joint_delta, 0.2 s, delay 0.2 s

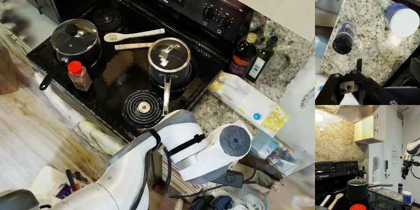R joints 6 -19 -47 -135 -2 130 -50, 390 -314 125, 23 7 -97, -20 98 2, 76. Camera 77 -267 1003, 40 19 -89, 40 -92 -1

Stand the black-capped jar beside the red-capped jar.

R544616401566617518348500
